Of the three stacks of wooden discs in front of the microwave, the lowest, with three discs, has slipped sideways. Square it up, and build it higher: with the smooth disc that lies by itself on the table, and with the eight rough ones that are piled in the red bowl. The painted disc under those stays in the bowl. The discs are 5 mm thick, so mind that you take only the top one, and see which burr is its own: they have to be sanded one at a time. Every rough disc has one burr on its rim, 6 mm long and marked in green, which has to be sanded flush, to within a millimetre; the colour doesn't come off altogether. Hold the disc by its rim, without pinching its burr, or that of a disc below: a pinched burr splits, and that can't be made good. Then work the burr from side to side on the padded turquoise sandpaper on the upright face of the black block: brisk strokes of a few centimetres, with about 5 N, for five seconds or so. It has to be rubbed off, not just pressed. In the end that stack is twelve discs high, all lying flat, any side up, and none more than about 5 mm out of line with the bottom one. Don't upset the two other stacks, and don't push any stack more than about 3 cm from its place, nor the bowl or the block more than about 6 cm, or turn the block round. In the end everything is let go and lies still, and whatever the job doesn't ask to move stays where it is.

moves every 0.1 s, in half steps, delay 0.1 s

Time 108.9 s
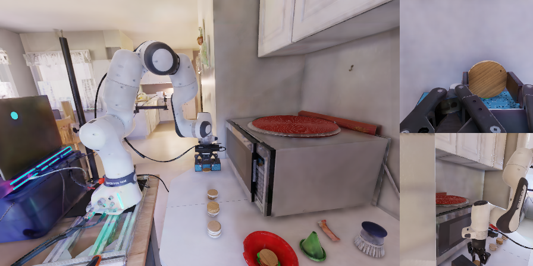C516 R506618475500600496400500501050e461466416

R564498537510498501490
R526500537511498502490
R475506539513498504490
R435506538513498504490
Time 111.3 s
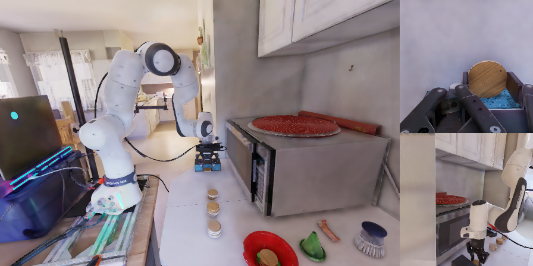C516 R506618476500600495400500502050e461466416

R490498540513498501490
R498498541513498501490
R503498541513498501490
R509498541513498501490
R514498540513498501490
R517498540513498501490
R517498540513498501490
R517498540513498501490
R517498540513498501490
R517498540513498501490
R500500500500500500490
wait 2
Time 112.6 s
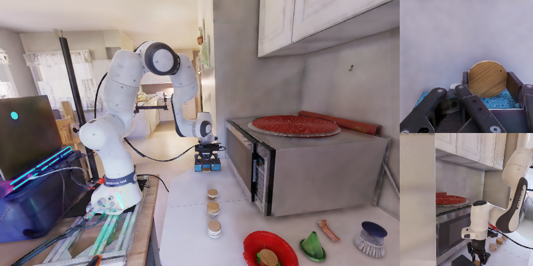C516 R505618475500600494400500502050e461466417

R500500506
R500500506
R500500506
R500500506
R500500506
R500500506
R500500506
R500500506
R500500506
R500500506
R499500504
R499500504
R500500489508500500490
R500500476516500501490
R501494431514514499490
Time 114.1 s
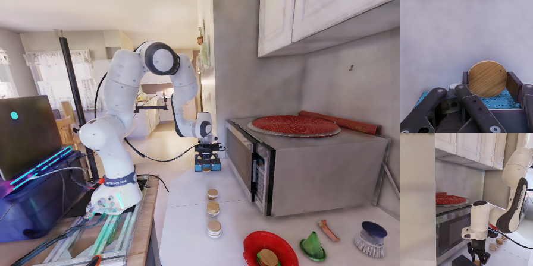C516 R505619475500600496400500502050e460465416

R504488389510528501490
R502480341504548501490
R498472310500560503490
R494466294497568503490
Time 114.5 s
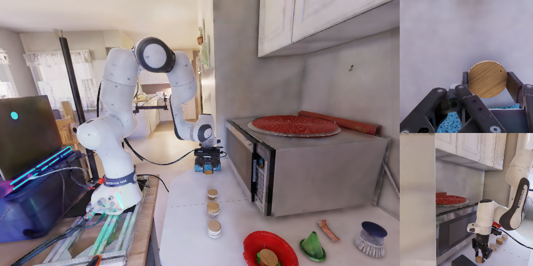C516 R508618463500600503402500518050e457463410

R488464288496570502490
R485462291496570502490
R481464296496570502490
R482466301496570504490
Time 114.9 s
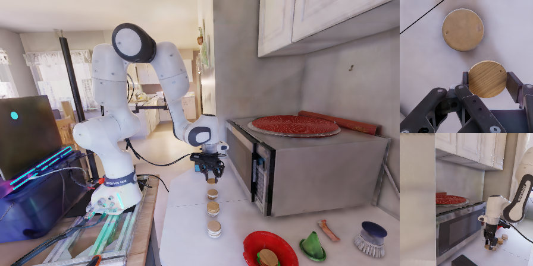C516 R511613433501600503415499553050e447457403

R479468307496568504490
R479478334497560506490
R474488357497550506490
R472508401499536507490
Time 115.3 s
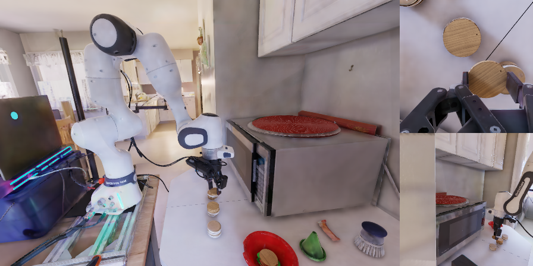C516 R513609406504600502438501578050e439454401

R470528438500526508490
R472536469500516508490
R475542488500510508490
R480542498502506507490
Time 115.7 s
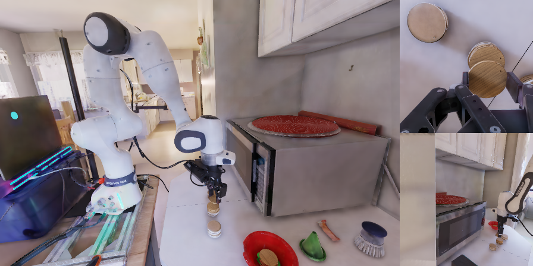C516 R511610396503600500448502586050e439454398

R483538501505504507490
R487530499503502506490
R490526496503502506490
R490520496503502506490
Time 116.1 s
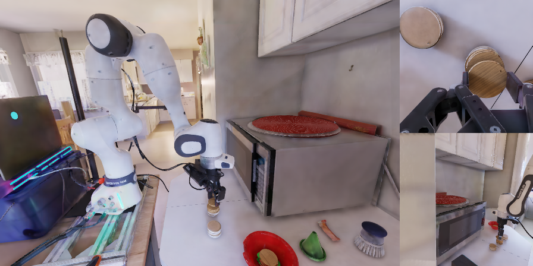C516 R510613397503600500449501586050e442455396

R490518496502502507490
R488516495502502507490
R488516495502502507490
R488514495
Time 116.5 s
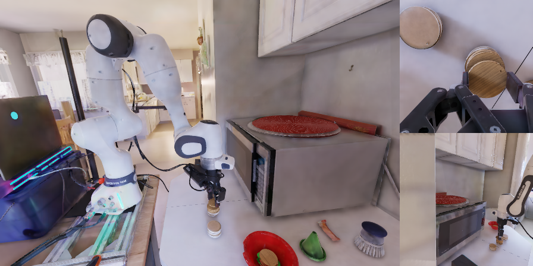C516 R510614397502600501450501586050e443456395

R491510495
R494506495
R497500494
R498498496
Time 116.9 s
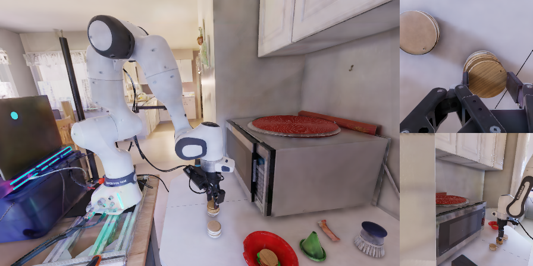C516 R509616396500600501450499587050e444457394

R498496496
hold
hold
hold
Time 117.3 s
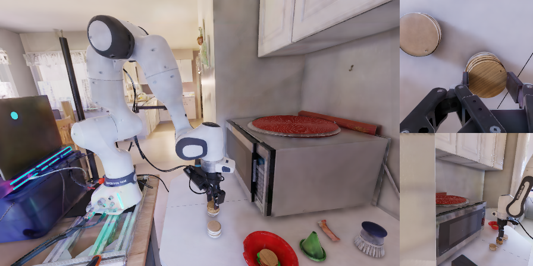C516 R509616396500600501451499587050e444457394

hold
hold
hold
hold
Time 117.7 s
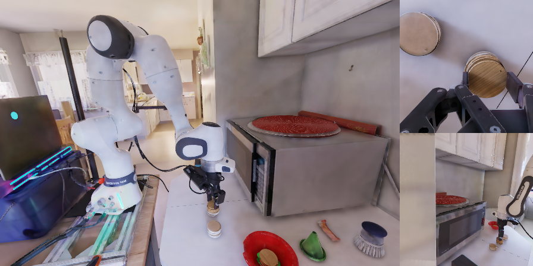C516 R509616396500600501450499587050e444457393

hold
hold
R499498499499498499514
R497498500499498499514
R497498500499498499514
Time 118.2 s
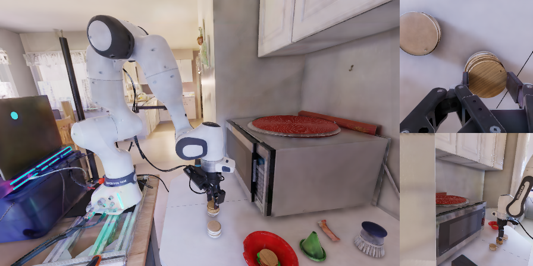C516 R509616396500600501450499587054e444457394

R497496500499500499505
R499482499
R500470497500502500500
R524458462500520500500
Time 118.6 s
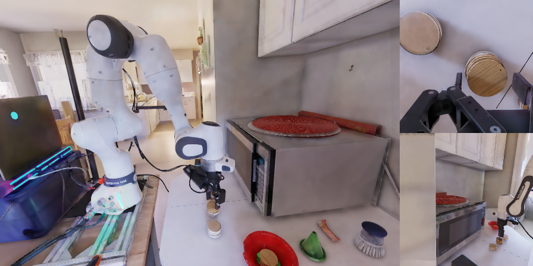C516 R509615396500600501450499586064e443456394

R546450429500536500500
R577462386500554500500
R602478363503564500500
R615498351506572500500
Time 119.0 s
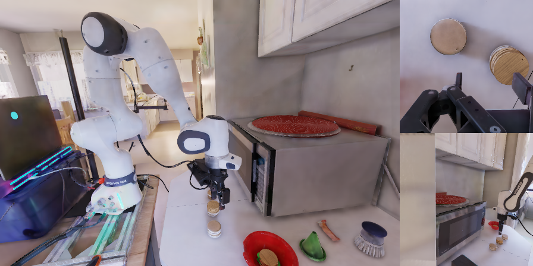C516 R515607384501600498465502594064e440455395

R622516349507576501500
R625530354510576501500
R627538356510574504500
R616544376510564504500
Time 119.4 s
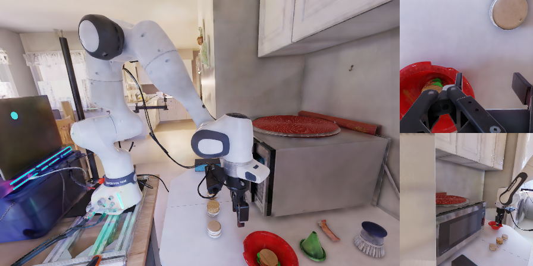C516 R530603360502600497501503600064e445459386

R607548395509556502500
R582556434509542502500
R561560463509530502500
R539552490507518504500
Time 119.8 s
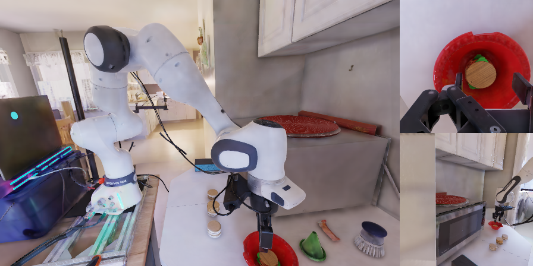C516 R542605343502600498526502597064e453468377

R527542503506512503500
R519530506506508503500
R514524508506506503500
R512522505504506501500
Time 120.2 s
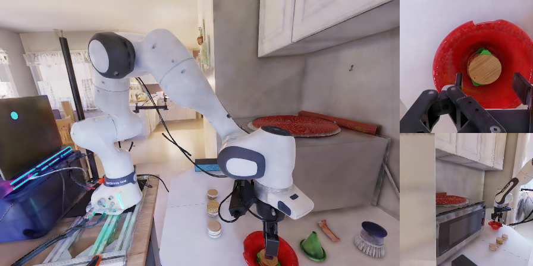C516 R545608342501600499530501596064e456471375

R510524507504506501500
R509524505
R507518504
R506510500
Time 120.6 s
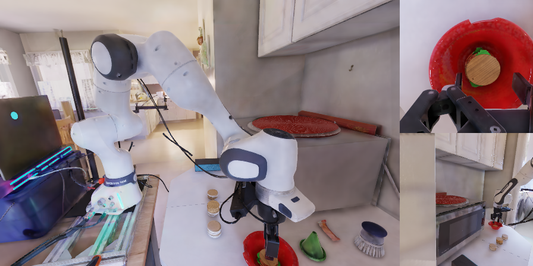C516 R546610342501600500532499595064e458472375

R504502498
hold
R499496499
R496496502
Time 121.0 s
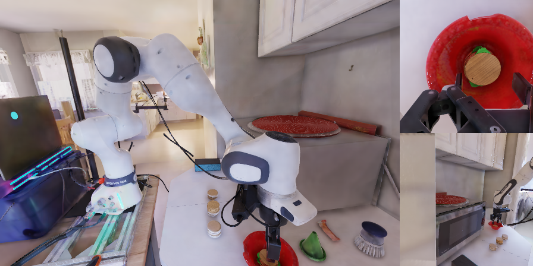C516 R547612342501600501532499595064e459474374

R496496502
R496496502
R496496502
R496496502
R496496502
R496496502
R496496502
R496496502
R496496502
R496498502
R496498502
R496500502
hold
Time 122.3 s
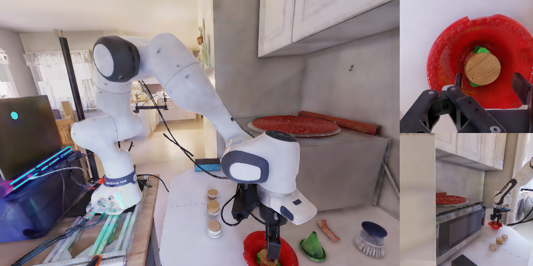C516 R546611342501600501532499595064e458473374

hold
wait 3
R501516499500496500500e507510495
R499546499500490500500e518524486
R499560499499488501500e523532483
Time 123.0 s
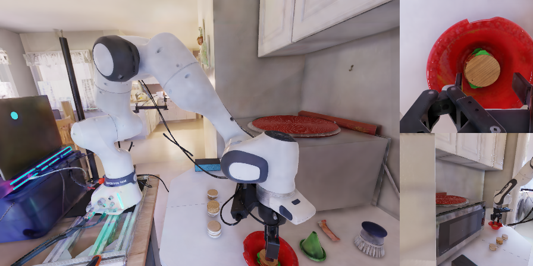C516 R546612343500600501532499595064e458473374

R503556494499488499500e523532483
R510544493497490497500
R514530491497492497500
R514520491497494497500
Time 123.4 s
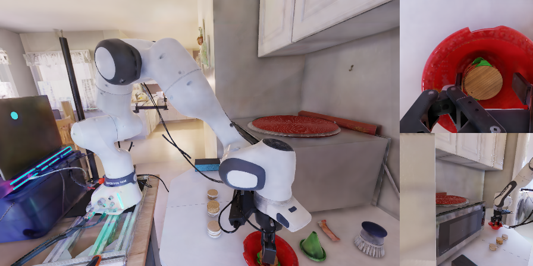C516 R544617343499600502530498596064e460475373

R515514489497494497500
R515514489497494497500
R514514491497494497500
R511514494
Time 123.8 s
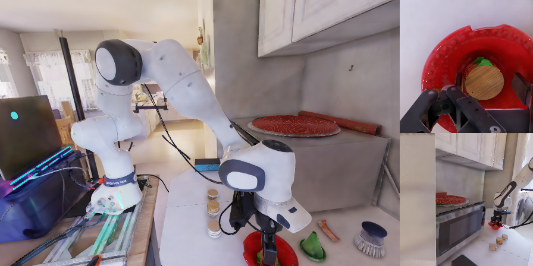C516 R544618343500600501528499596064e460476373

R510510495
R506504497
R503500497
hold
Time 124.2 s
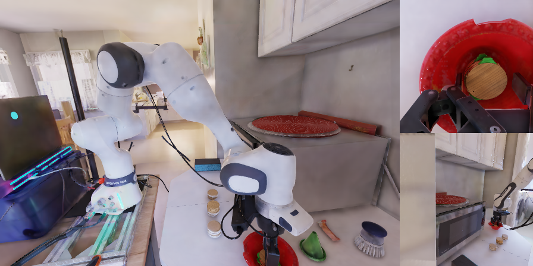C516 R546619342501600501526499596064e461477372

R497496500
R497496500
R496498502
R496498502
R496498502
R496498502
R496498502
R496498502
R496498502
R496498502
R496498502
R496498502
R496498502
R497498500
R499496501
R499496501
R499496501
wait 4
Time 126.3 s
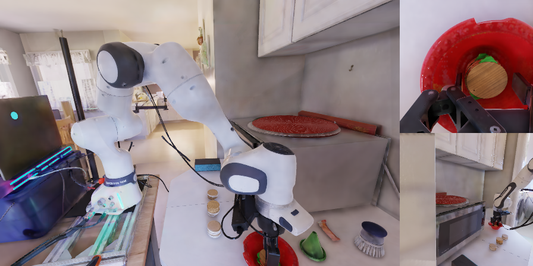C516 R546619342501600500526499596064e461477372

hold
hold
R500500500500502500471
R500500500500502500471
R500500500500502500476
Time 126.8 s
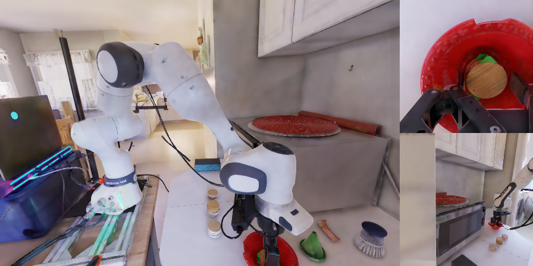C516 R546619342501600500526500596055e461477372

R500500500500502500485
R500500500500502500485
R500500500500500500485
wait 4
R500486500
R500470500500502500490
R485438519500514500490
R471408541501526501490
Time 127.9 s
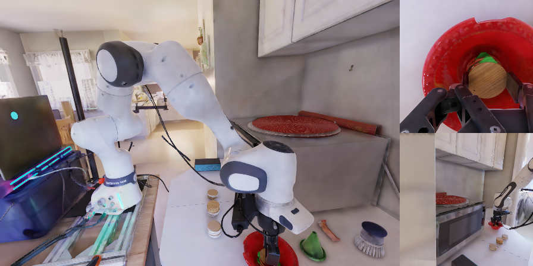C516 R546617342501600500527500596050e460475373

R437420589501536501490
R408440627501544501490
R385468655501548501490
R375484665501550499490
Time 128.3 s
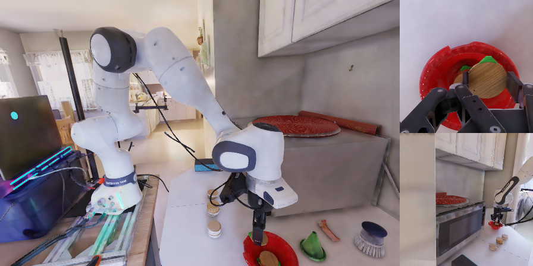C516 R539608353499600500544501590050e454466381

R377490667501552496490
R378490662500552494490
R389486662498552496490
R399484663498552496490
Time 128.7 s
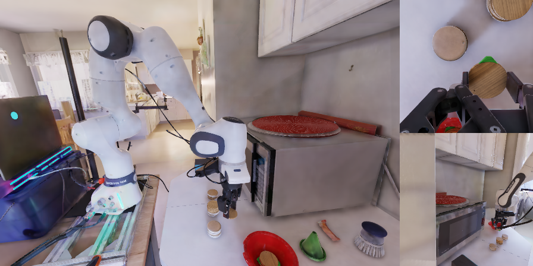C516 R521608378498600501565501576050e445457394

R415484669498554493490
R428484673498554493490
R444486677498552493490
R458486679498552493490
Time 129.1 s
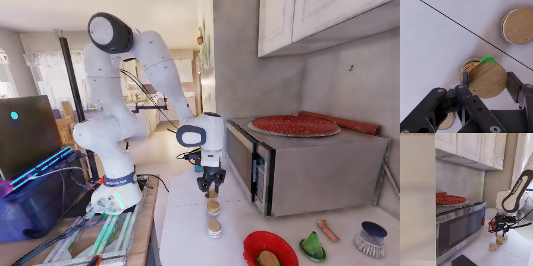C516 R507607405498600500583502556050e436453405

R479488682500552494490
R492490686500554494490
R505492689503554494490
R514494692503552497490
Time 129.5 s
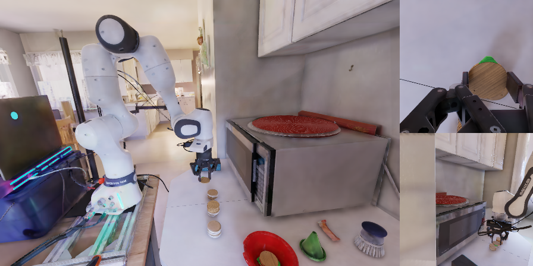C516 R501606432499600498594501533050e432451413

R521510690504550498490
R522528689504550501490
R521560658504538504490
R520584627506526505490
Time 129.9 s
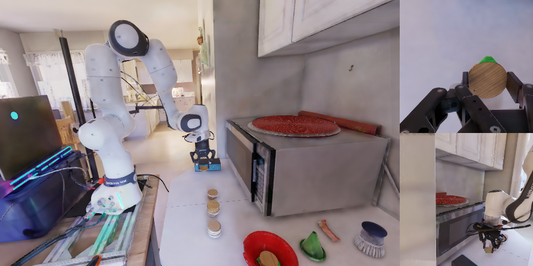C516 R501605458503600497600497509050e436453418

R522586583506516508490
R524578557507510507490
R524556539507506504490
R523536532506502503490
